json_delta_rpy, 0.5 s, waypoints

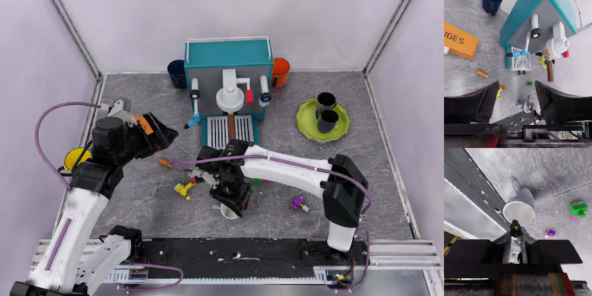R 102 -18 115, -16 7 -98, 85 -49 -18, 20. L 266 200 254, 81 -34 -47, -1 -82 58, 84. Camera -162 11 952, 49 3 -87, 1 -100 -2

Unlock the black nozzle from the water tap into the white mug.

{"right": {"position": {"x": 0.5, "y": 1.1, "z": -4.7}, "rotation": {"roll": 1.0, "pitch": -0.6, "yaw": 0.0}, "grip": 0.00}, "left": {"rotation": {"roll": 0.0, "pitch": 0.0, "yaw": -0.1}}}
